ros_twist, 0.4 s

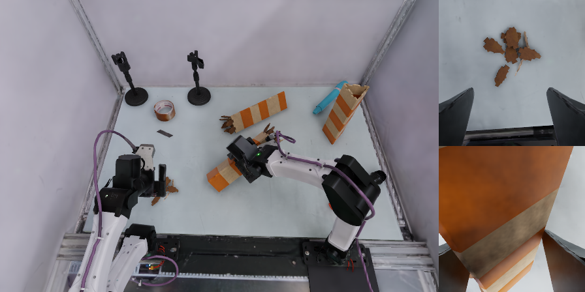R 294 0 78, 58 7 -81, -61 -63 -49, 75. L 179 294 144, 66 -4 -75, -6 -100 0, 81. Camera -184 21 963, 53 6 -85, 4 -100 -4

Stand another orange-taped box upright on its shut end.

right_twist: {linear: {x: -0.053, y: 0.042, z: 0.073}, angular: {x: -0.46, y: -0.90, z: 0.60}}
right_gripper: {position: 0.068}
left_twist: {linear: {x: 0.000, y: 0.000, z: 0.000}, angular: {x: 0.00, y: 0.00, z: 0.00}}
left_gripper: {position: 0.082}
